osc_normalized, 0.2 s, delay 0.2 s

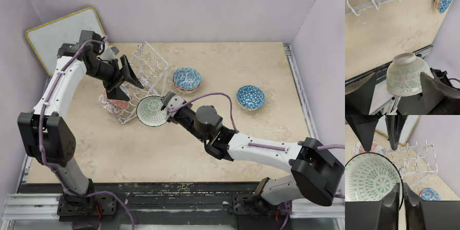R 288 35 249, 69 73 -1, 66 -62 43, 5. L 334 142 232, 15 -66 -74, 23 -70 67, 67. Camera -165 15 963, 48 -1 -87, 0 -100 1

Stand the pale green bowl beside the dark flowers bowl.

[-0.023, 0.028, 0.012, -0.025, -0.082, 0.060, 1.00, 0.001, 0.001, -0.016, -0.062, 0.025, -0.004, -0.57]
